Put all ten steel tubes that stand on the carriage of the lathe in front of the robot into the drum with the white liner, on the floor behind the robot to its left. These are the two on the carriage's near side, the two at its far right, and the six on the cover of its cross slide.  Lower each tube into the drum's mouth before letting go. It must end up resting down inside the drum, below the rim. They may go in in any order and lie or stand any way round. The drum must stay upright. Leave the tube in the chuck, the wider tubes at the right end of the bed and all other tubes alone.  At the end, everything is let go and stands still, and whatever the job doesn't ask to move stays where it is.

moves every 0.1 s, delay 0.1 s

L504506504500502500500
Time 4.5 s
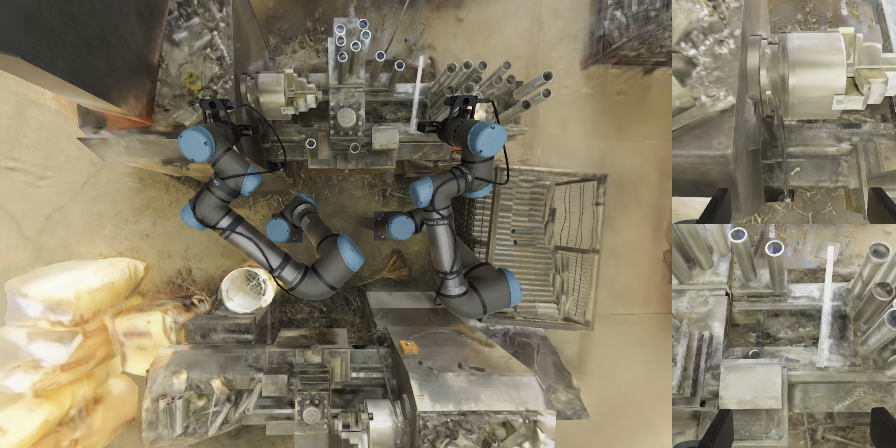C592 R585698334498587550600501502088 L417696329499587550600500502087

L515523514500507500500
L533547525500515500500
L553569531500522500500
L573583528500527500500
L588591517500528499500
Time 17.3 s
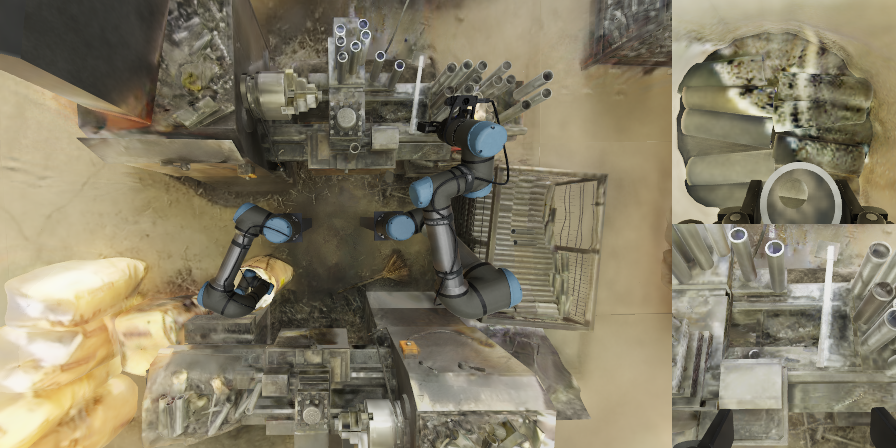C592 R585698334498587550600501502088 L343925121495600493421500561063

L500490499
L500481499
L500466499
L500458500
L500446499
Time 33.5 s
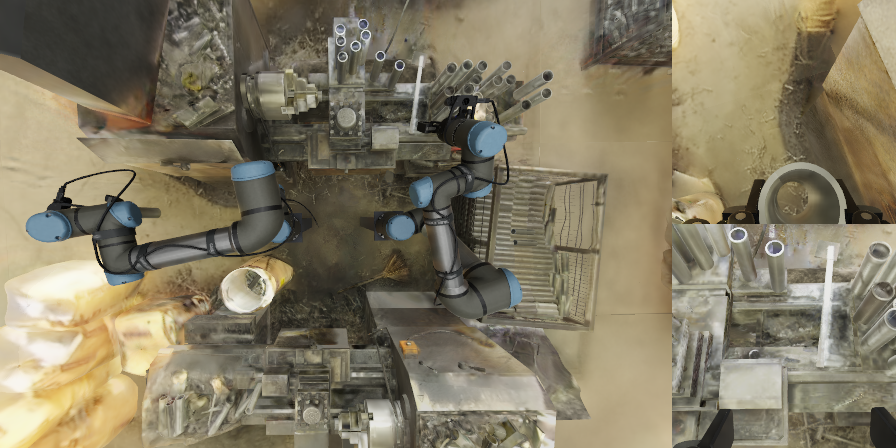C592 R585698334498587550600501502088 L300706253465593514528496596045

L456581398499478494490
L475585395500478494490
L490599380500475494490
L494589391500478494490
L512588399500479494490
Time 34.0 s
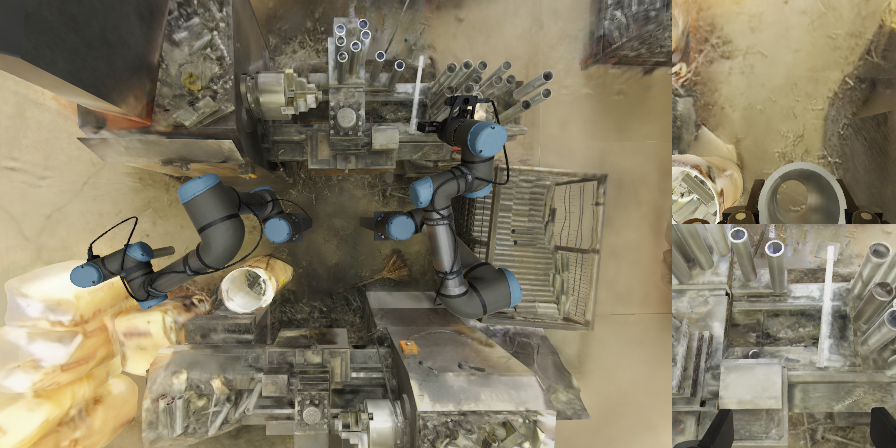C592 R585698334498587550600501502088 L286749200472596501490496599045

L529598392501476494490
L530587404501478494490
L542581419501480495490
L556587420501478495490
L552578429501481495490
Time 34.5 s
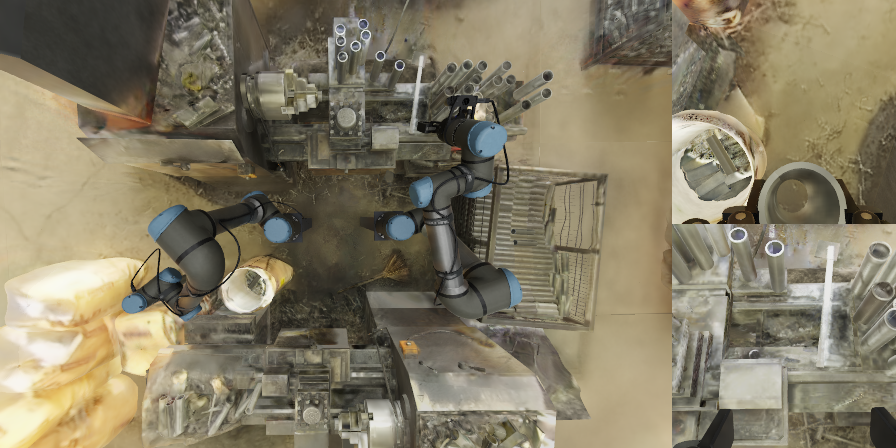C592 R585698334498587550600501502088 L300787159480598495458497591045

L554569446502482496490
L562570451501482496490
L585588442502476494490
L576573460502480495490
L564557474502483496490
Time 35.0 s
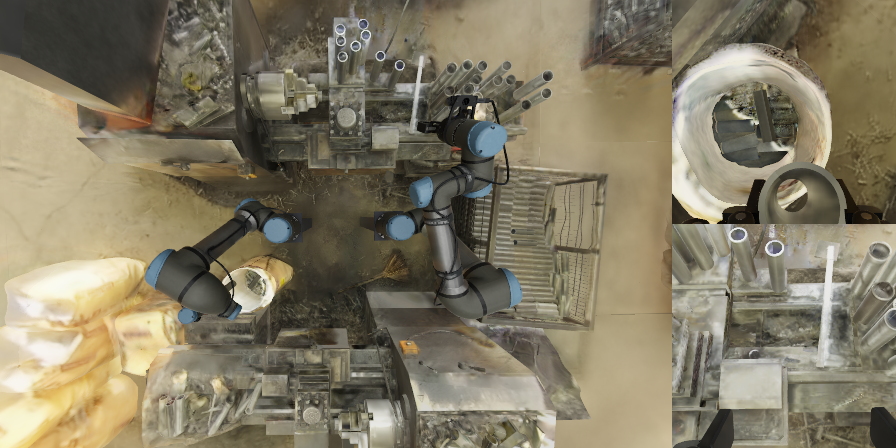C592 R585698334498587550600501502088 L334826131491599492429499570045

L549541484502488497490
L529524492501493498490
L512510497
L503503500
hold
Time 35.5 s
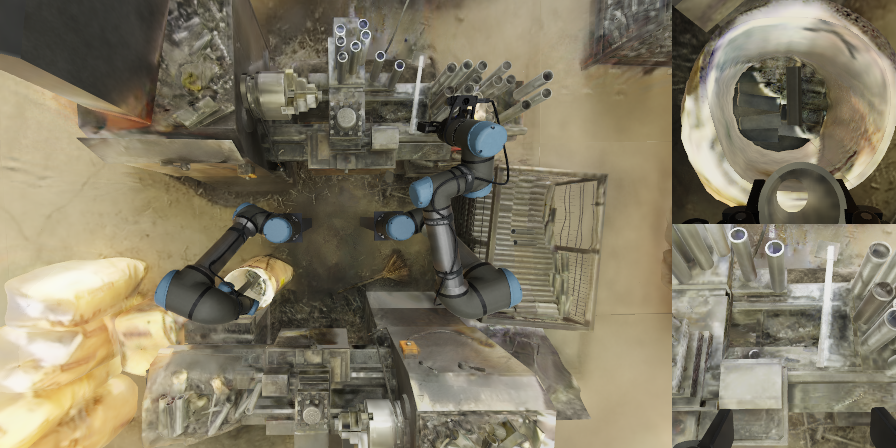C592 R585698334498587550600501502088 L347837127495600493421500562045

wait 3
L498506498
L494520493
L487541486
L482562482
L480581482
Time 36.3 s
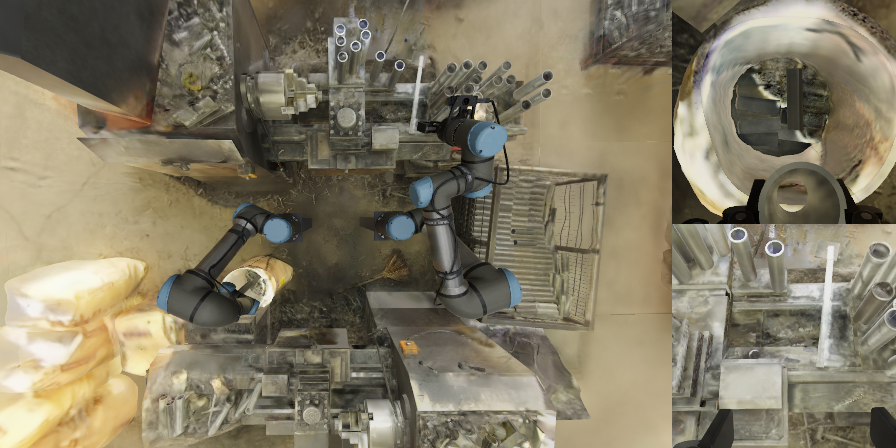C592 R585698334498587550600501502088 L345847124495600493421500561045

L481596486
L484605494
L488608503
L493602511
L497590515
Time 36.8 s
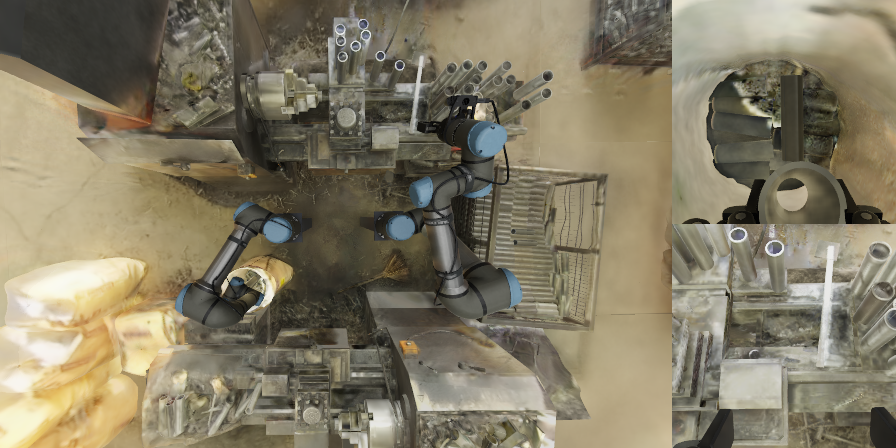C592 R585698334498587550600501502088 L338896121495600493421500561045

L500571516
L501544511
L500519505
L499504500
hold
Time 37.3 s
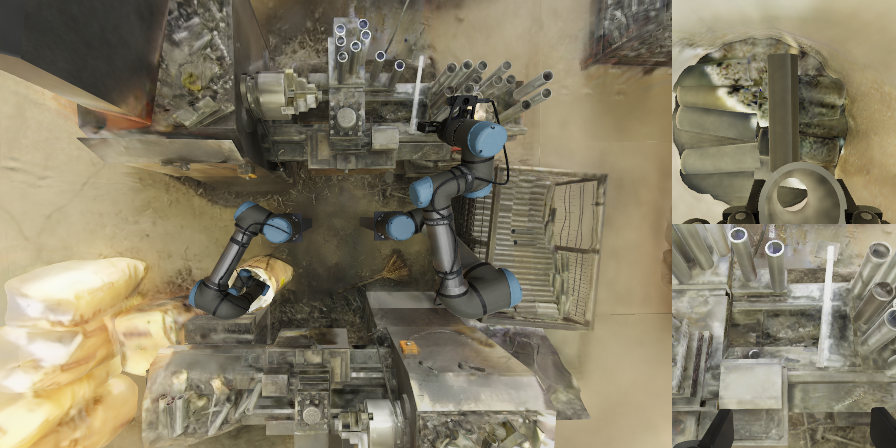C592 R585698334498587550600501502088 L338916125495600493421500561045

hold
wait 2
L500500500500500500520
L500499500500500500520
L500499500500500500520
L500499500500500500516
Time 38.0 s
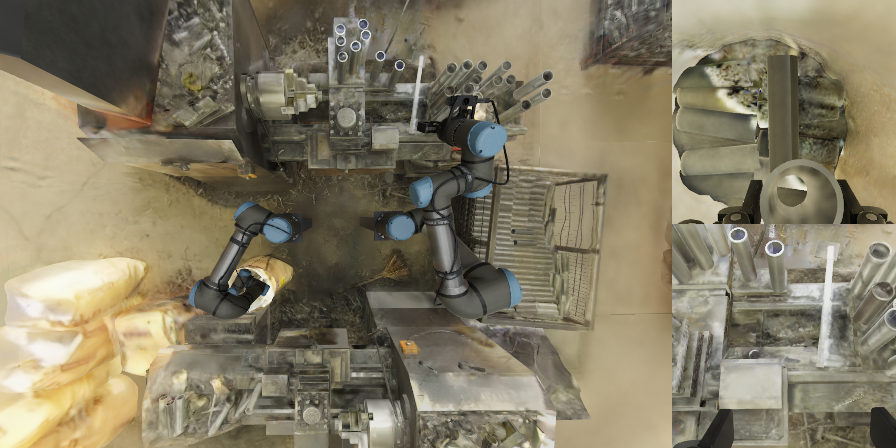C592 R585698334498587550600501502088 L338916125495600493421500561056

L500489500
L500479500
L500462500
L500453500
L500441500
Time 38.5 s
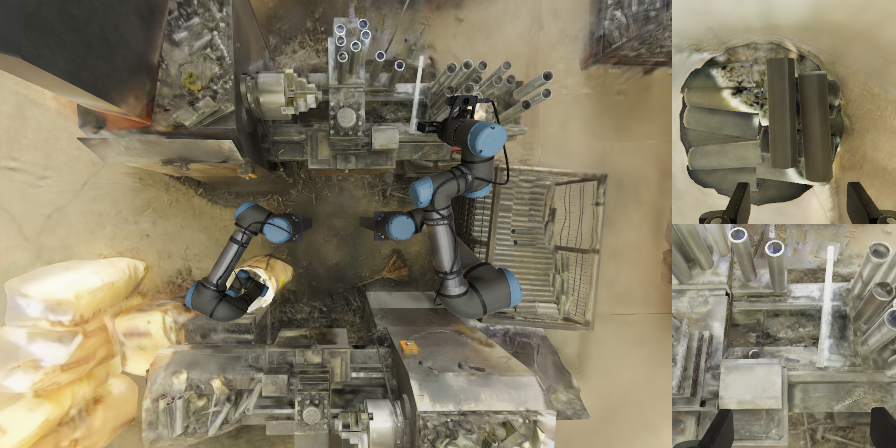C592 R585698334498587550600501502088 L338904125495600493421500561066

L500436500
L500432500
L499432500
L496434506500502500500
L492435512500504500500
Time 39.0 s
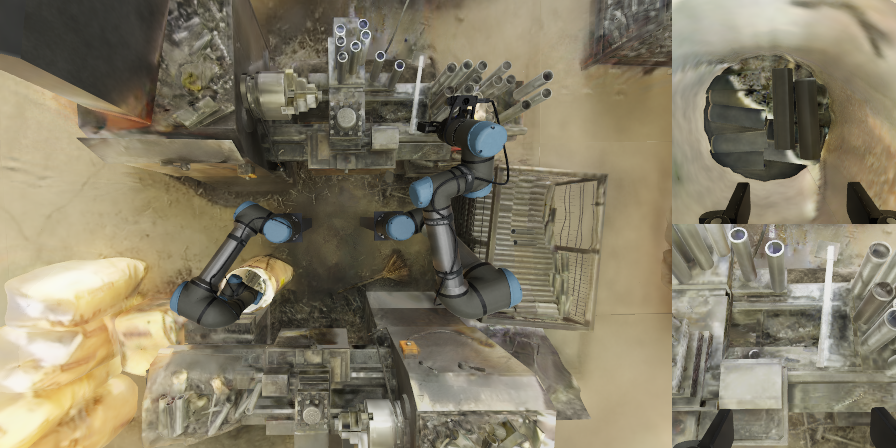C592 R585698334498587550600501502088 L338877125495600493421500562066

L486439522500507500500
L482441528500509500500
L479445534500510500500
L479445534500511501500
L481452530500509501500
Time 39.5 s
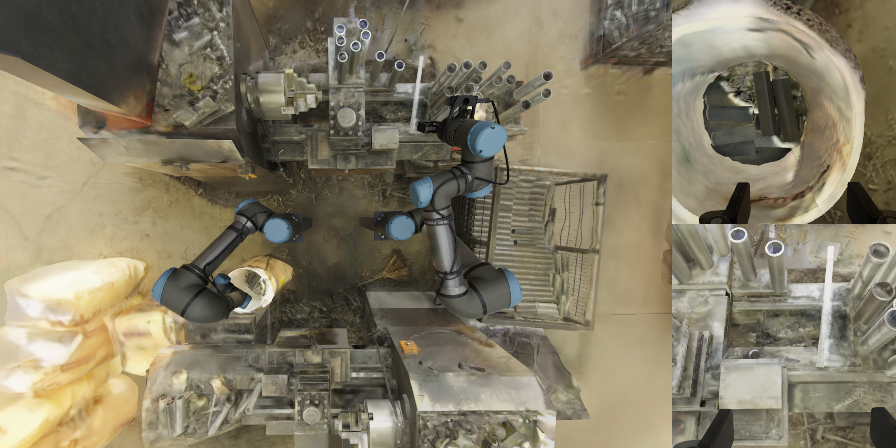C592 R585698334498587550600501502088 L329848138494600494430500572066

L484457526500508500500
L491477516500505500500
L496490507
hold
hold
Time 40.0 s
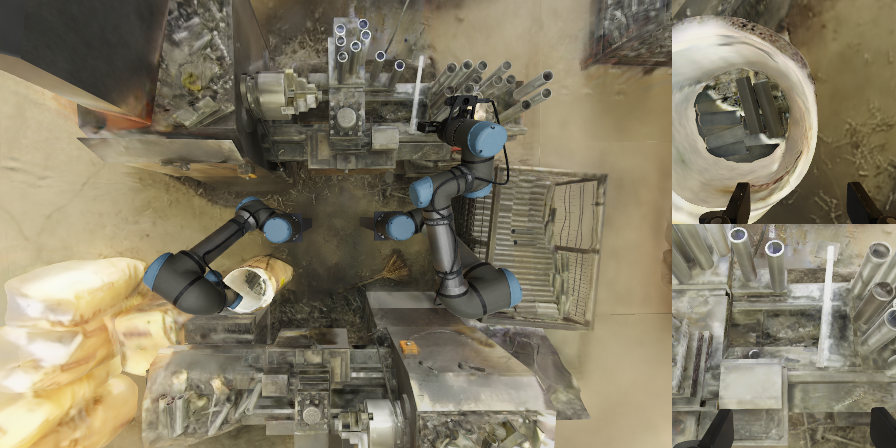C592 R585698334498587550600501502088 L325837145493600494436500577066

hold
L497497503
L486486512500504500500
L469468526500509501500
L452448543499515502500
L443431561499520502500
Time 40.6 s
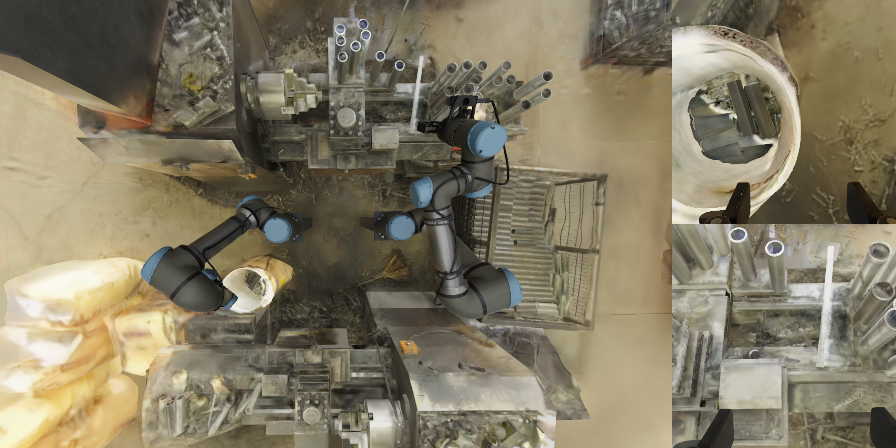C592 R585698334498587550600501502088 L316828153492600495444499583066

L439416582499524503500
L443403603499527503500
L465435572499517503500
L474428584499519503500
L483414607500523503500
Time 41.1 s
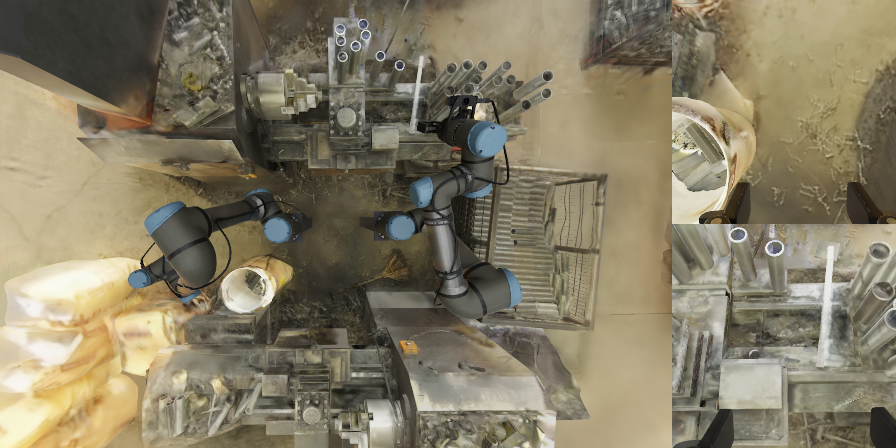C592 R585698334498587550600501502088 L295796186487599497472499596066

L486422596500521502500
L503422599500521503500
L522411617500525503500
L520420603500522504500
L538425597500522503500
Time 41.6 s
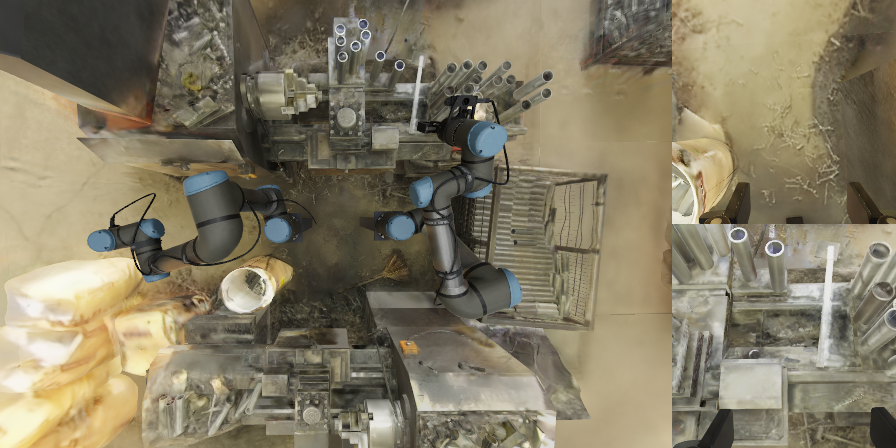C592 R585698334498587550600501502088 L294756236482598503509499600066

L561419604501525503500
L555427591501522503500
L566435576501520503500
L585435574501522502500
L575442564501519502500
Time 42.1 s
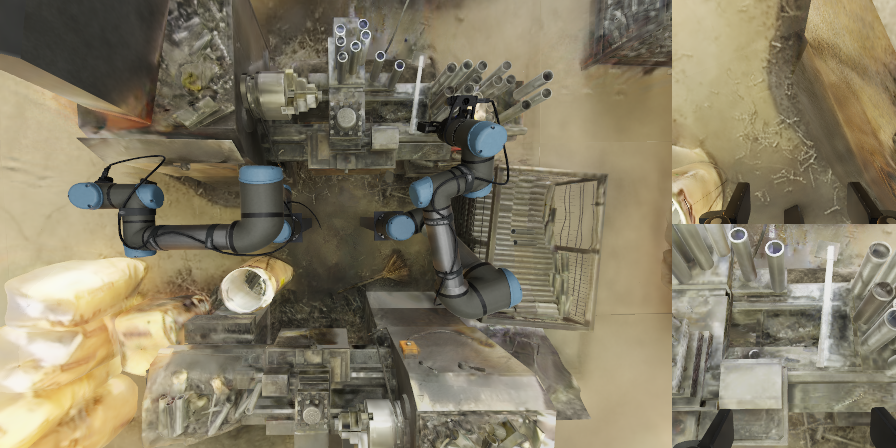C592 R585698334498587550600501502088 L318726275481598510541499591066

L576451547501517502500
L585453540501518502500
L611442545501523503500
L593457526501518502500
L570470515501514502500
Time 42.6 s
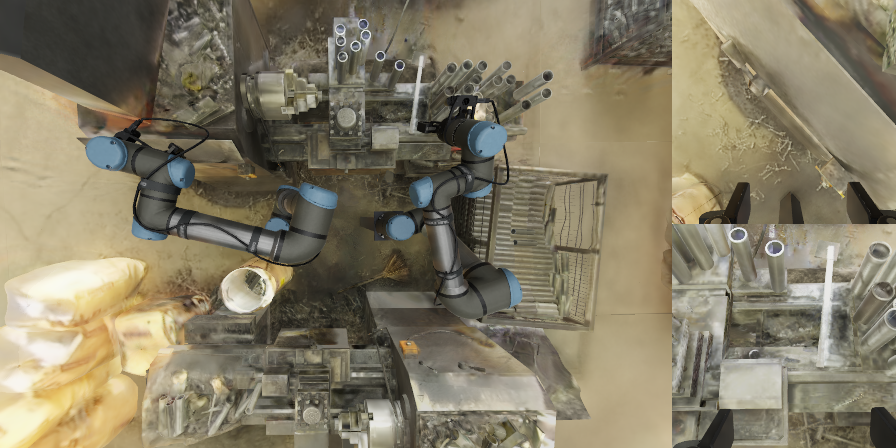C592 R585698334498587550600501502088 L359701299482597518568499574066

L543483506501508501500
L519493502500504501500
L505498500
hold
hold
